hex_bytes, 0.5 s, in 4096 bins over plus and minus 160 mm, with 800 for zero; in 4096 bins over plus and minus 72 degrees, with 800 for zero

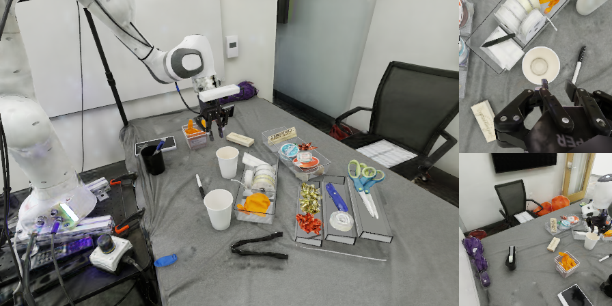R -75 449 770, 13 96 -23, -86 0 -50, 37. Camera 623, -3 57 82, 100 6 0

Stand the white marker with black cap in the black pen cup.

4EDAF7ACA781A3B8C796C
